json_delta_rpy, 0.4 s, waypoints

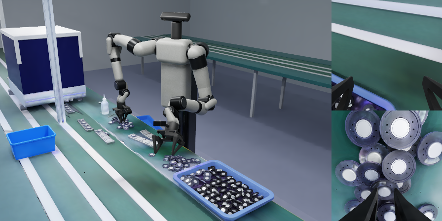R 101 -367 23, 1 5 -100, 92 -39 -1, 21. L 590 282 185, 73 13 -67, -2 -98 -20, 89. Base. Camera 1628 960 825, -79 -51 -34, -54 84 0

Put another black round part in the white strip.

{"right": {"position": {"x": -1.7, "y": 0.8, "z": -0.2}, "rotation": {"roll": 0.3, "pitch": 0.1, "yaw": 0.0}, "grip": 0.00}, "left": {"position": {"x": 0.0, "y": 0.0, "z": -0.1}, "rotation": {"roll": 0.1, "pitch": 0.0, "yaw": 0.0}}}
